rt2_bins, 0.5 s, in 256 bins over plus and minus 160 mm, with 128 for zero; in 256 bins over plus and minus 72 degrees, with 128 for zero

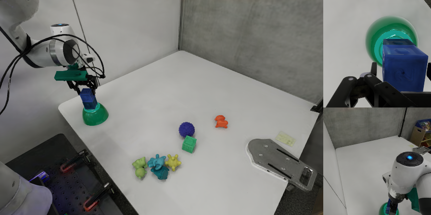R 399 373 174, 0 -1 -100, -69 72 -1, 75. Camera 177 -394 723, 52 51 -68, 70 -72 0

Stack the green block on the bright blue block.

0 133 114 162 128 128 127 2
